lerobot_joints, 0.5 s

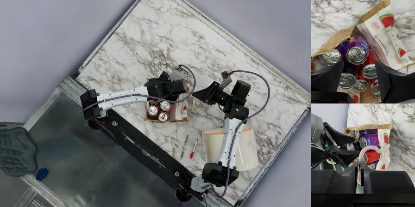R joints 19 116 106 -51 -56 17, 365 -20 212, -3 87 -49, 29 -47 -84, 8. L joints -38 97 86 -58 -12 -38, 297 90 155, 40 -6 -91, 2 -100 7, 70. Camera 155 47 1204, 6 5 -100, 62 -78 0
{"right_j1.pos": 19.4, "right_j2.pos": 116.3, "right_j3.pos": 106.0, "right_j4.pos": -50.6, "right_j5.pos": -55.6, "right_j6.pos": 16.9, "right_grip.pos": 9, "left_j1.pos": -38.2, "left_j2.pos": 96.8, "left_j3.pos": 85.6, "left_j4.pos": -57.8, "left_j5.pos": -11.8, "left_j6.pos": -38.3, "left_grip.pos": 78}

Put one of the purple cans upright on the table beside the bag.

{"right_j1.pos": 19.5, "right_j2.pos": 116.8, "right_j3.pos": 106.4, "right_j4.pos": -51.3, "right_j5.pos": -55.0, "right_j6.pos": 16.9, "right_grip.pos": 0, "left_j1.pos": -38.7, "left_j2.pos": 95.9, "left_j3.pos": 83.8, "left_j4.pos": -57.8, "left_j5.pos": -12.9, "left_j6.pos": -38.7, "left_grip.pos": 77}
